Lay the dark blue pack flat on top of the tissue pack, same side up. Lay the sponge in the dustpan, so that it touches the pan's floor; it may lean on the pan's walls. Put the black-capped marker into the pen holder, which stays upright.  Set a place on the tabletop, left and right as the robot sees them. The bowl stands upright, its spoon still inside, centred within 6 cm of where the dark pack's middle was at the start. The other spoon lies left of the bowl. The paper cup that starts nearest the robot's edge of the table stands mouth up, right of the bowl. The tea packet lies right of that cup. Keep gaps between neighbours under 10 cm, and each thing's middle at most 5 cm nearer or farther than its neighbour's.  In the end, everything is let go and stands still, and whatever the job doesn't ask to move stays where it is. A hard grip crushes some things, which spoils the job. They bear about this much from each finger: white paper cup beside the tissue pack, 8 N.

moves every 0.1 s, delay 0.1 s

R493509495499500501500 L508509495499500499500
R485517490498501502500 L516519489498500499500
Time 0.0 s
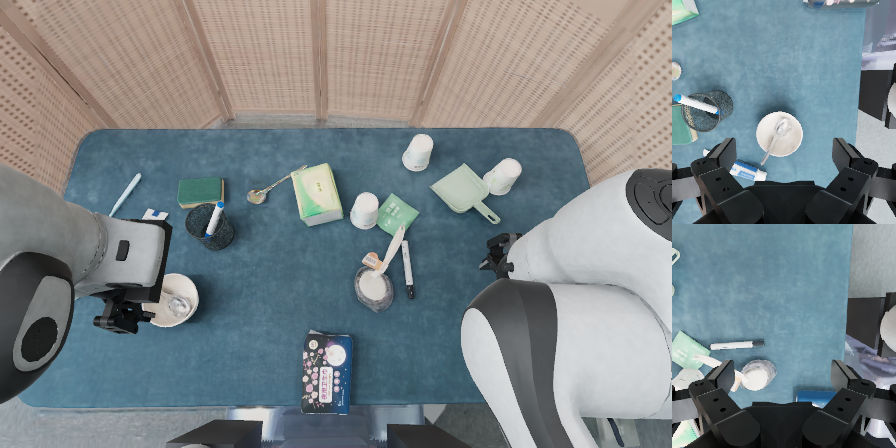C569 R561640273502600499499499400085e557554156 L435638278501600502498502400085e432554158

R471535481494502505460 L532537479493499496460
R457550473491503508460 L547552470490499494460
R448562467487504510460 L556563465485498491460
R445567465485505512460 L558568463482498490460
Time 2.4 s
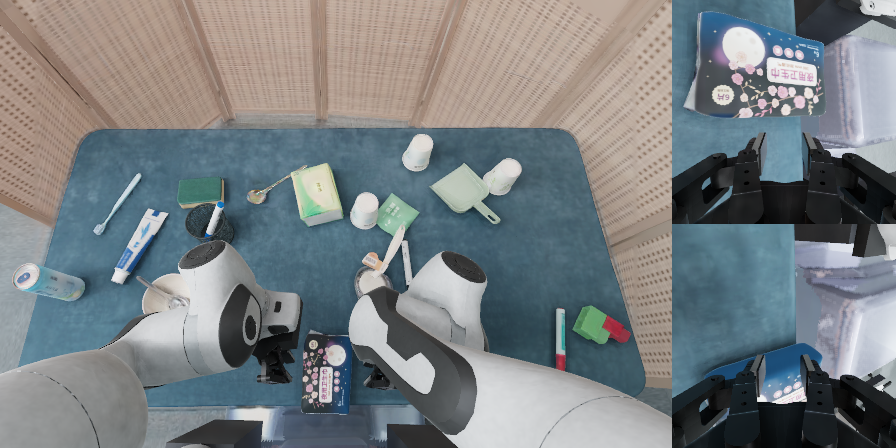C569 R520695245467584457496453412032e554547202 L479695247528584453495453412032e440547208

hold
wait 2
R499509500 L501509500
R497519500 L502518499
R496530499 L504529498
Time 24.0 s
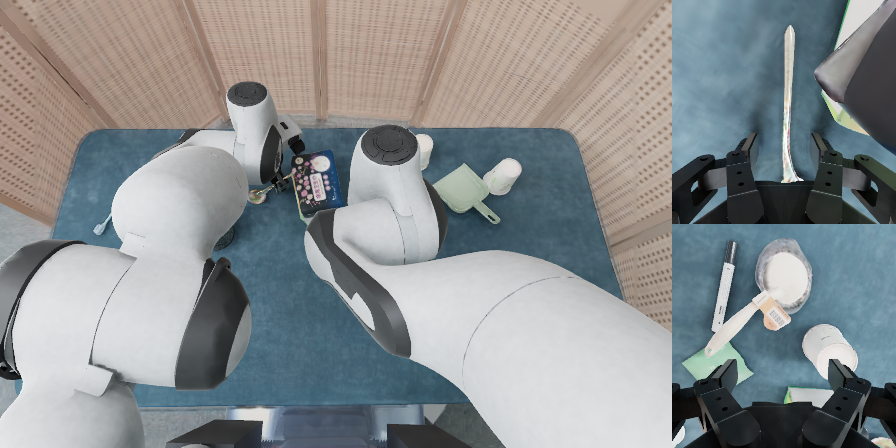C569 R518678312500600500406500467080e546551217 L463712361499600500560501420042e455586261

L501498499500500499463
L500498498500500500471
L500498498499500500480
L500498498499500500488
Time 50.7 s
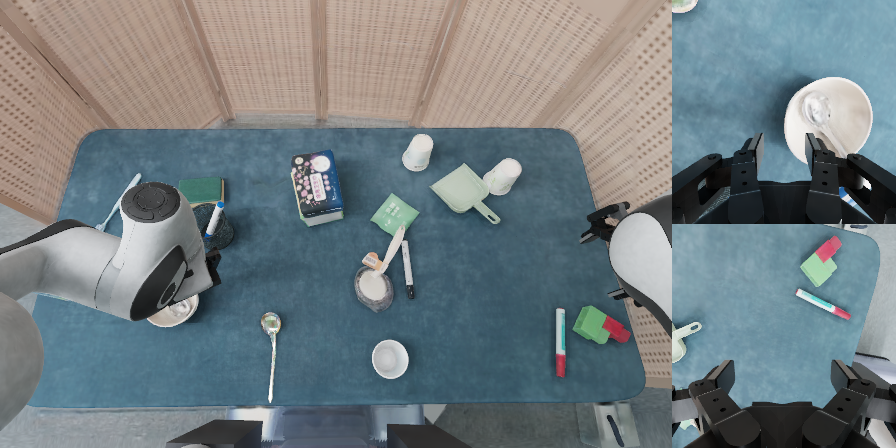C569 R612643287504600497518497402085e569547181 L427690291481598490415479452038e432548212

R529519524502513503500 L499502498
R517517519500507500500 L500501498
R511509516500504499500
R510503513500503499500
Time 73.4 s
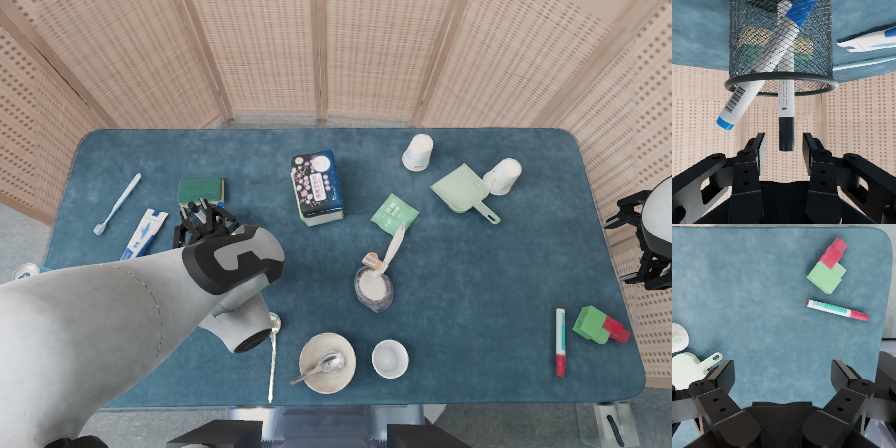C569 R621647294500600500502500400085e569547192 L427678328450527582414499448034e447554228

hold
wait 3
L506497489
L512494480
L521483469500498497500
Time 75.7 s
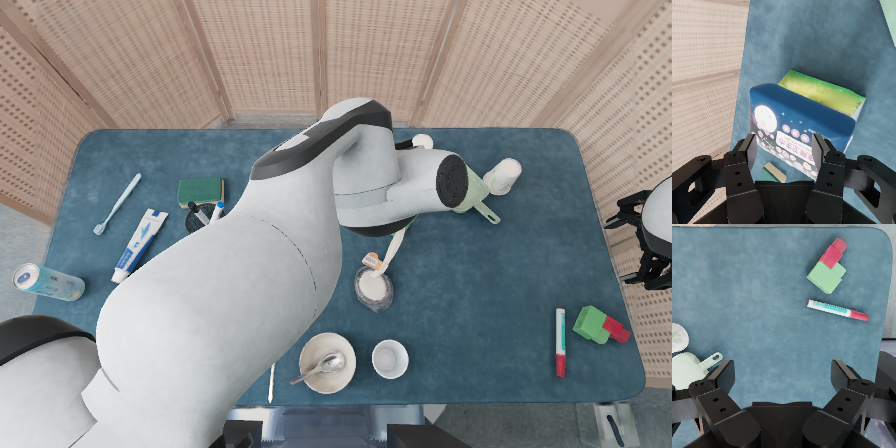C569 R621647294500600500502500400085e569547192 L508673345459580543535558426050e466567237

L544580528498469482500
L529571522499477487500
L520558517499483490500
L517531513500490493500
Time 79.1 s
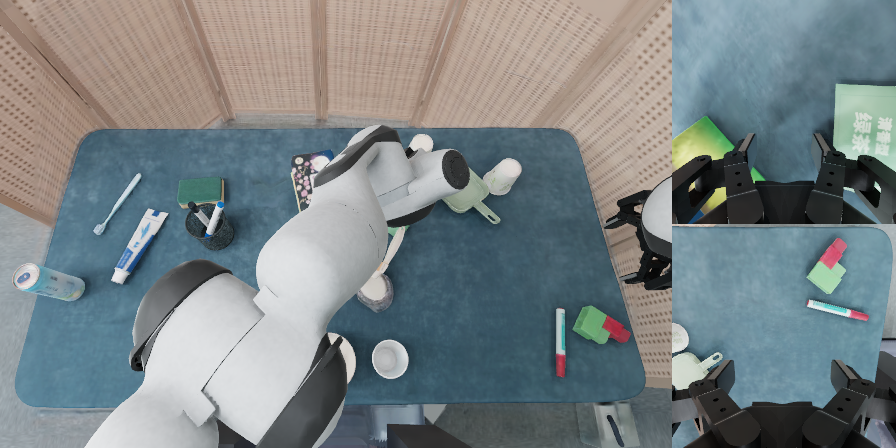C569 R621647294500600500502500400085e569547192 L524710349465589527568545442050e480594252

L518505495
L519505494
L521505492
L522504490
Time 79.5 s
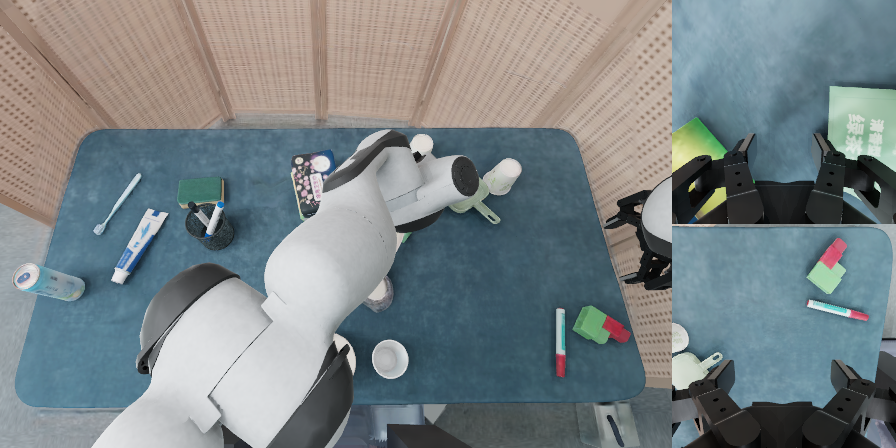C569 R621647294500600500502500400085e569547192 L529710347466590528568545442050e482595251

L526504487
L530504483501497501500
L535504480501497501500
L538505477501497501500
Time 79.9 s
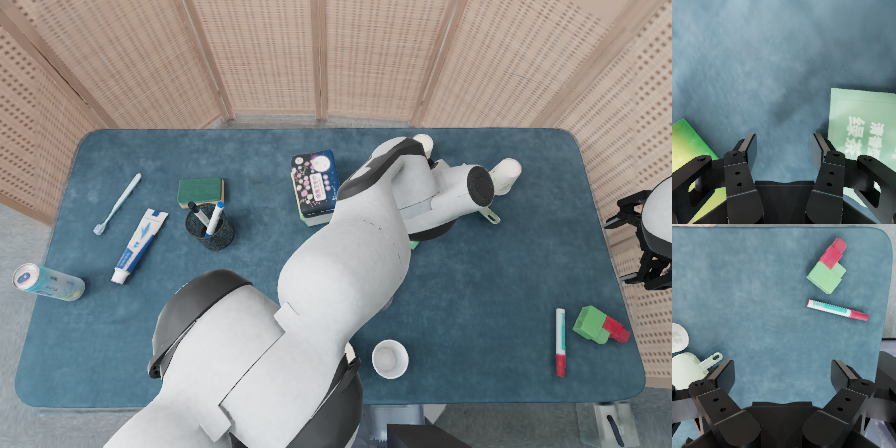C569 R621647294500600500502500400085e569547192 L536710342466590529568545442050e484595249

L540505476500496501500
L540505475500496501500
L541505476500496501500
L540505477500496501500
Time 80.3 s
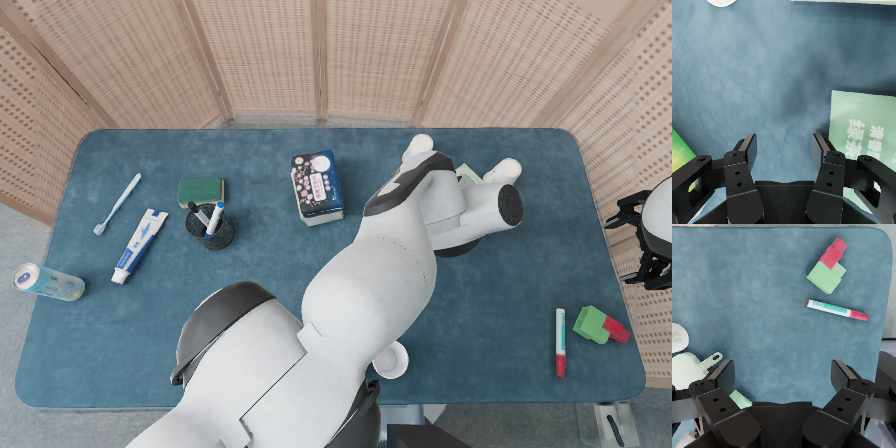C569 R621647294500600500502500400085e569547192 L547709334466589530568545442050e489597245

L541505477500496501500
L540505477500496501500
L541505477500496501500
L541506477500495500500
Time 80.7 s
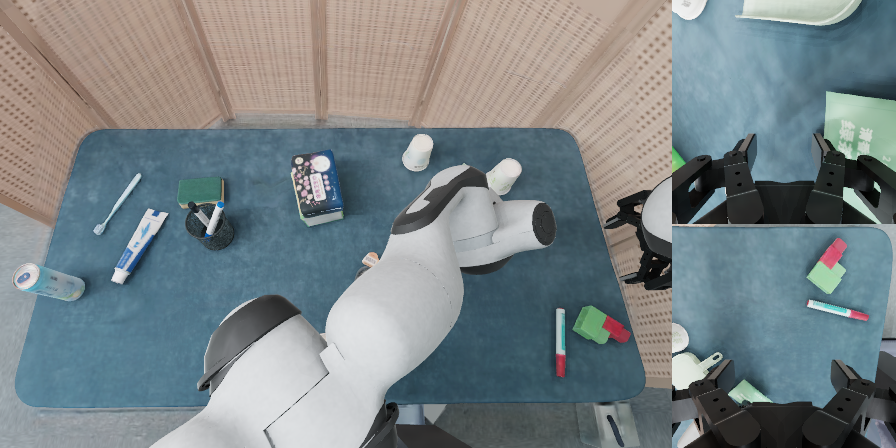C569 R621647294500600500502500400085e569547192 L558709326466589530568545442050e494601242

L538507479500495500500
L535507481500495500500
L524506490500496501500
L514505497500496500500
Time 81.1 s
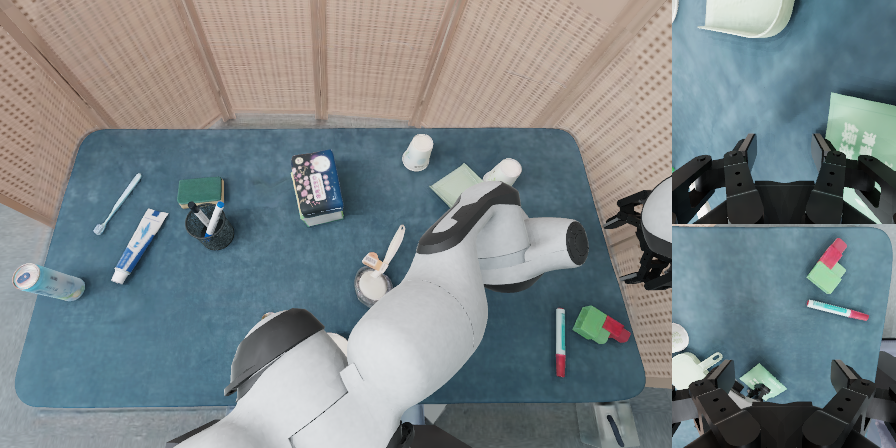C569 R621647294500600500502500400085e569547192 L569709318465589530568545442050e498606239

L506506501500496500500
L501506503499495500500
L500506503499495500500
L500506503499496500500
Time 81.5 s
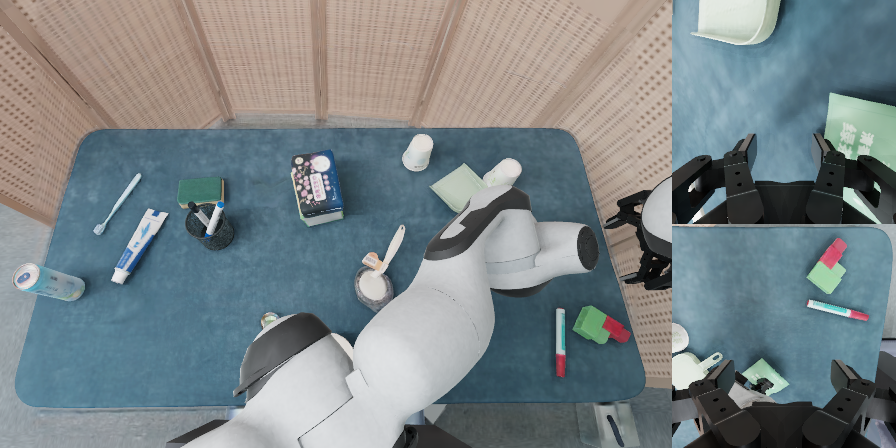C569 R621647294500600500502500400085e569547192 L572709317465589530568546443050e499609238

L501506503500496500500
L501505503
L501504503
L502503502
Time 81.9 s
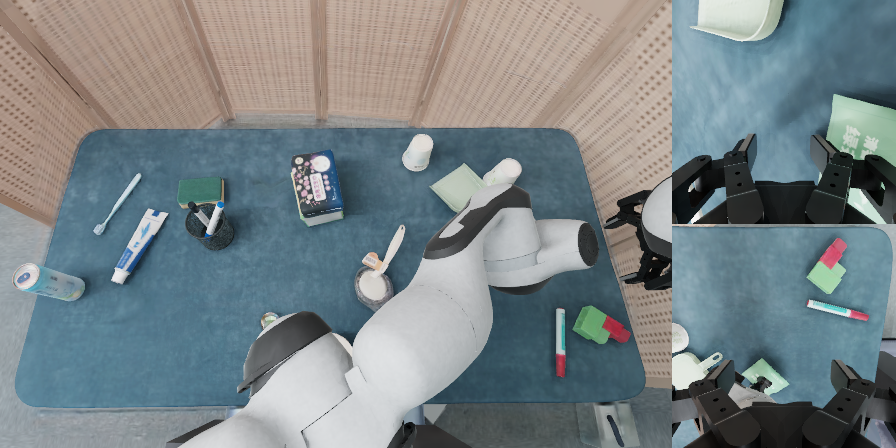C569 R621647294500600500502500400085e569547192 L571710318463589528570546445050e500612239

L503501501
L503499500
L503497500
L502496500
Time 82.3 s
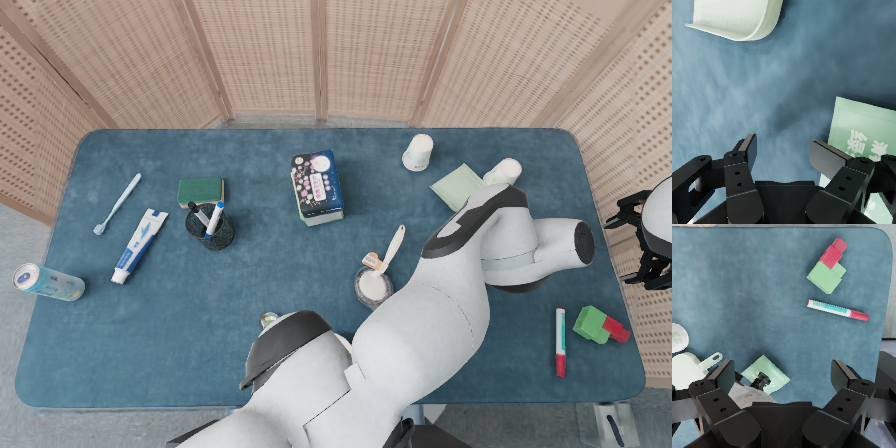C569 R621647294500600500502500400085e569547192 L571712318463589527570546446050e500614239

L502495501
L501496501
L500496501
L499497501
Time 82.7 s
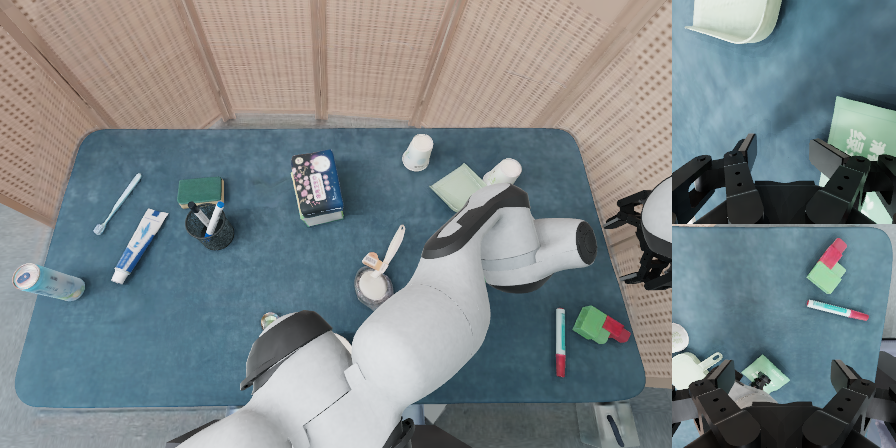C569 R621647294500600500502500400085e569547192 L572711318464589527571545446050e500614239

L498498500
L498498500
L498498500
L498498500
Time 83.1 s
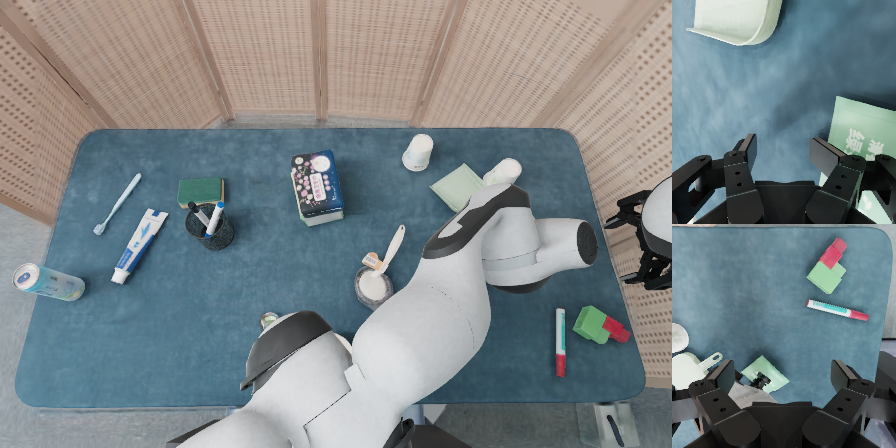C569 R621647294500600500502500400085e569547192 L572711318464589528570546446050e500614239

L498499500
L498499500
L497500499
L497500499
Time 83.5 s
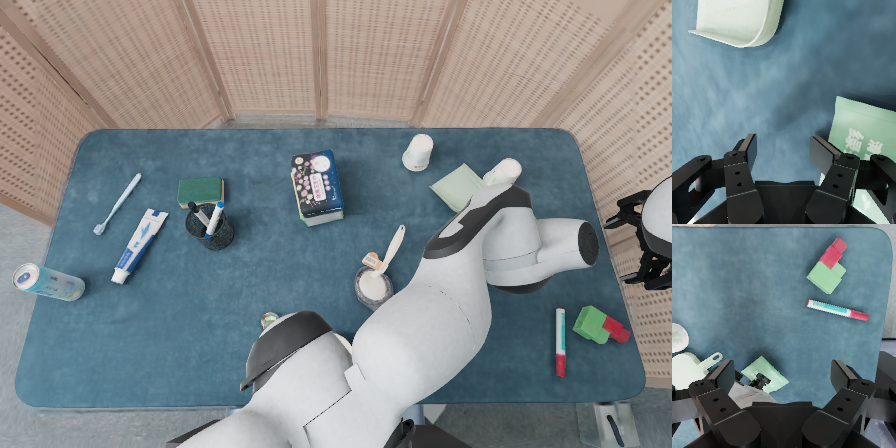C569 R621647294500600500502500400085e569547192 L572711318464589528570546446050e500614239

L497501499
L497501499
L497501499
L498501499
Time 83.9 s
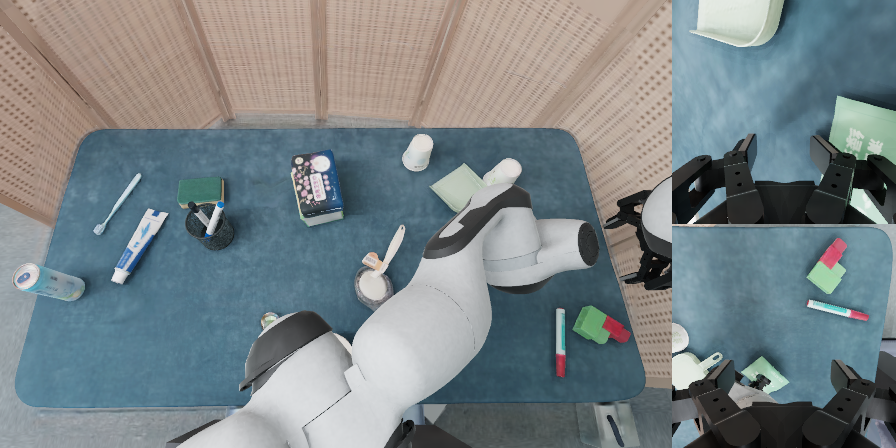C569 R621647294500600500502500400085e569547192 L572710318464589529570546445050e500613239

hold
hold
hold
hold
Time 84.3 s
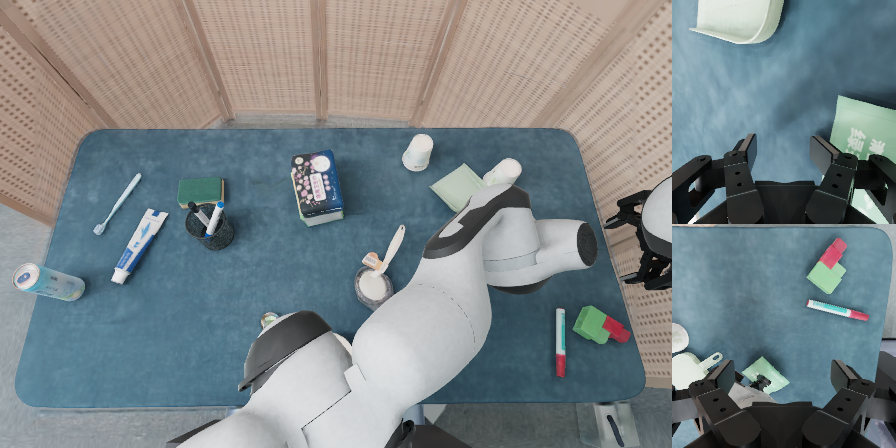C569 R621647294500600500502500400085e569547192 L572711318464589528570546445050e500612239

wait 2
R510492500 L498490503
R520484500 L495480505
R538470501 L492467508498504499500
R553459502 L490455510497508498500
R551471503 L509452510491529496500
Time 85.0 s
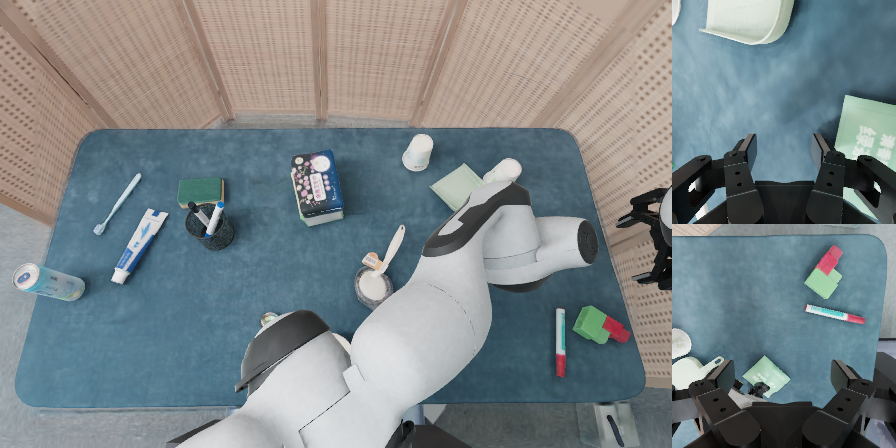C569 R626643293500600500501500400085e570547192 L570708319464589529569546445050e499610239

R543489505 L527452509487547494500
R526502506 L543465504486563493500
R514508506498497500500 L552477500489572493500
R507506507498497500500 L555487499495576494500
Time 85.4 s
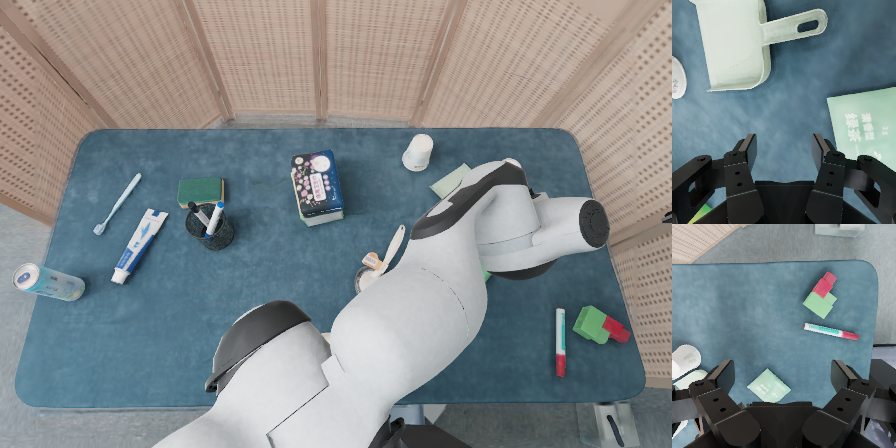C569 R637637292500600501500501400085e570547195 L578697322482593531539536415050e494600241

R505502507 L557493498500578494500
R505499506 L557498500506575494500
R504498506 L558502503511571494500
R504499504 L546513509512556495500
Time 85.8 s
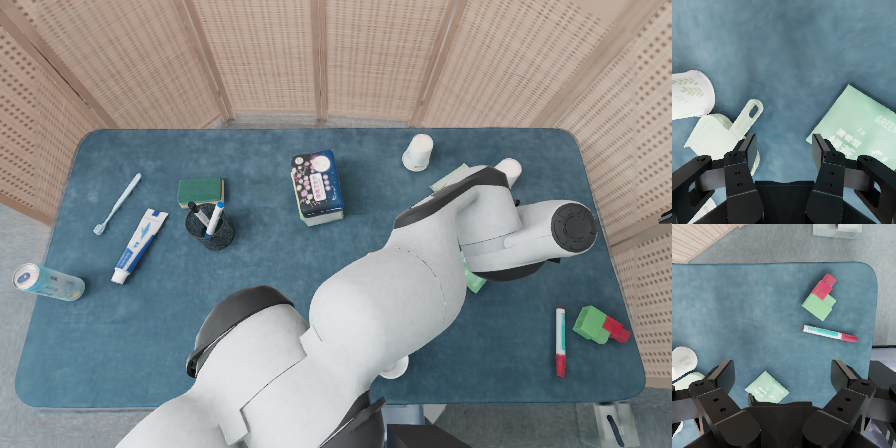C569 R638639293501600500501500400085e570547198 L595696321513594532470535411050e490599245

R503500502 L536524512511542495500
R502501501 L523520514507526496500
L517510515505514496500
L514498517503507496500
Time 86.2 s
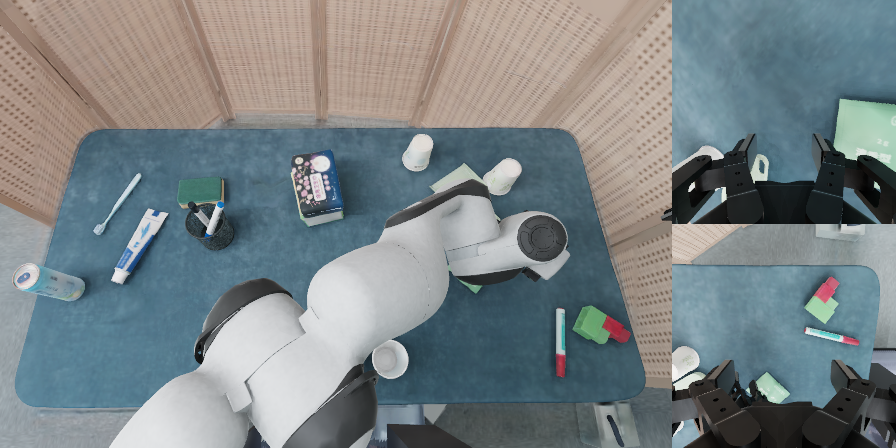C569 R639638294501600500502500400085e570547199 L602704319528591531438542434050e489605249

L513489516503503497500
L512487515502502497500
L511488515502502497500
L508491514
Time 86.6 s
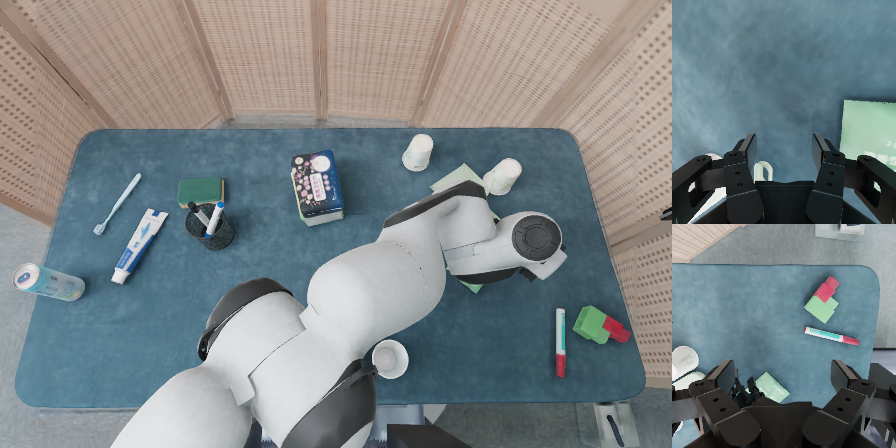C569 R639638294500600500503500400085e571547199 L604704320531590531436543437050e489607250

L505494513
L503495510
L503496505
L502497501
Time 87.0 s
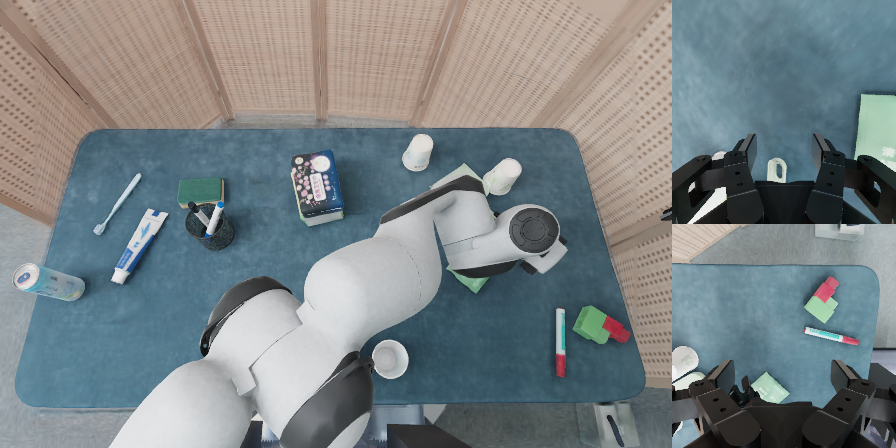C569 R639638294500600500503500400085e571547199 L605703324533589531436545438050e489609251

L502498498
L501498497
L500499498
L499500498
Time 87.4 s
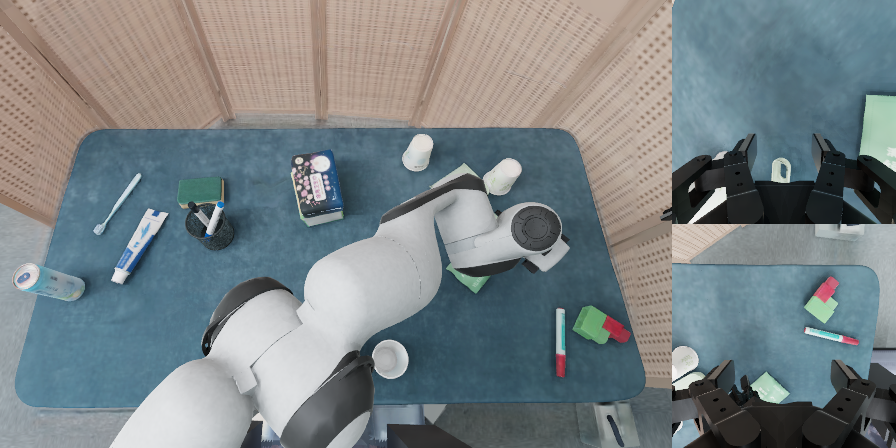C569 R639638294500600500503500400085e571547199 L606702324533589531436545438050e489610251

hold
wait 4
L498499500
L498499500
hold
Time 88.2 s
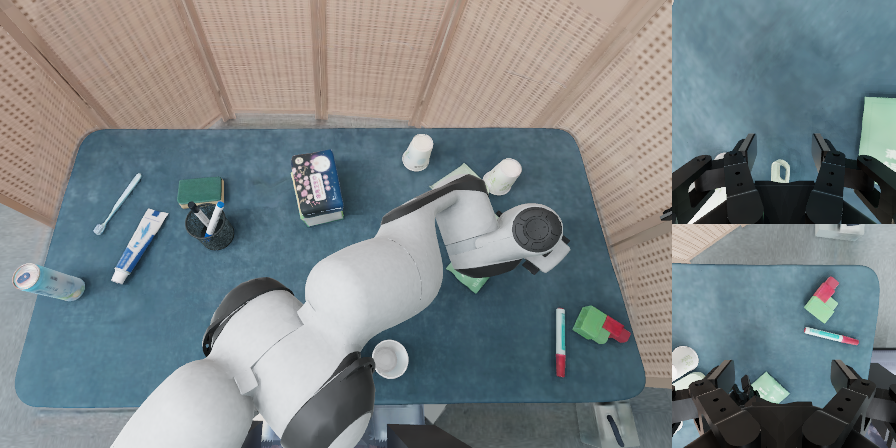C569 R639638294500600500503500400085e571547199 L606702323533589531436545438050e489610251

hold
hold
hold
L499498500
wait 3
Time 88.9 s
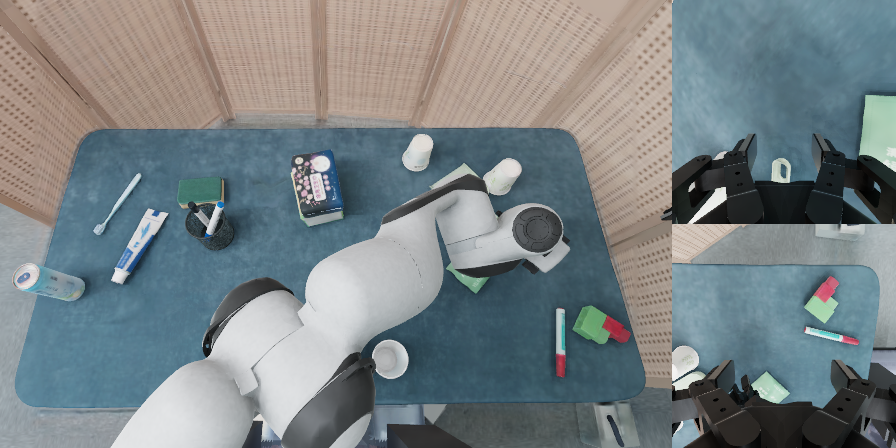C569 R639638294500600500503500400085e571547199 L606702324533589532436545438050e489610251

L499501498
L499501498
L499506498
L499510498
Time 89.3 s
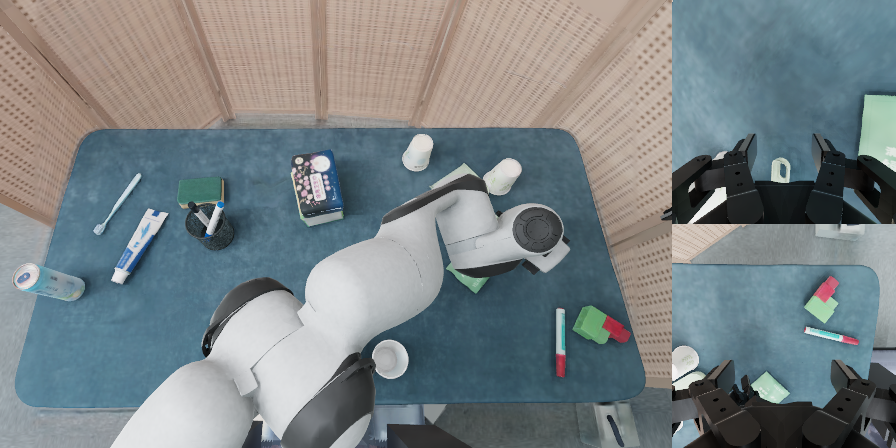C569 R639638294500600500502500400085e571547199 L605702323532589532436545438050e489610251

L499513498
L500516498
L501516498
L502516497
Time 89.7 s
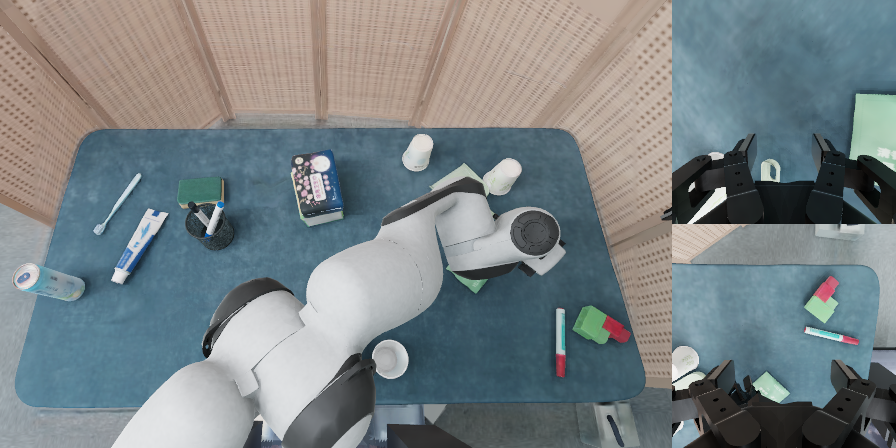C569 R639638294500600500502500400085e571547199 L604705323531590531435544437050e489610251

L501516496
L499515494
L497513493
L495510492
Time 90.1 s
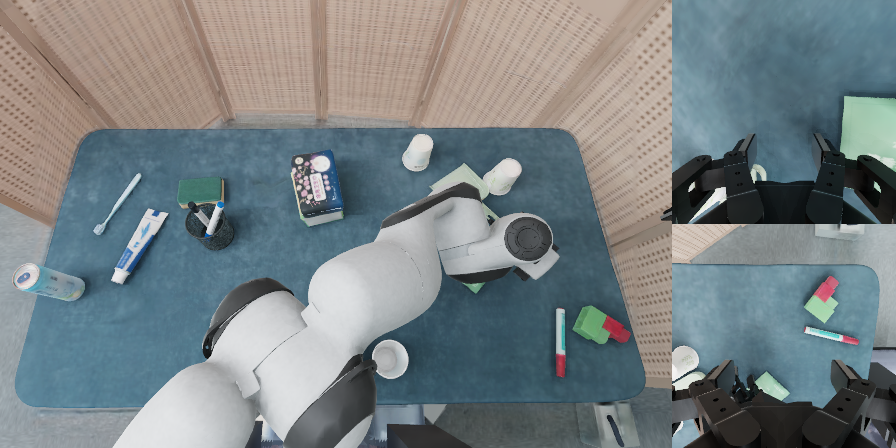C569 R639638294500600500502500400085e571547199 L602709321530590531436543437050e489610251

L493506491
L490504488501500499500
L487504486500498499500
L485504484500497500500
